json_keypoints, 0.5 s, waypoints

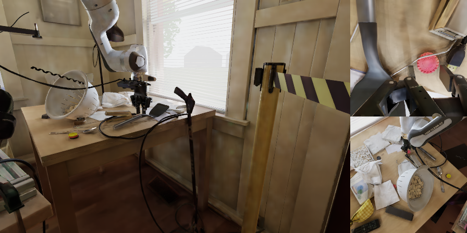R 664 19 19, -2 0 -100, 2 100 0, 42. Camera -25 -707 283, 78 56 -28, 58 -81 0
{"arm": {"points": [666.1, 18.9, 139.0, 663.7, -11.8, 18.9, 664.7, 50.4, 19.1]}}

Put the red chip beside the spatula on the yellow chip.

{"arm": {"points": [655.3, 22.4, 131.8, 661.5, -8.1, 11.9, 649.5, 52.3, 11.7]}}
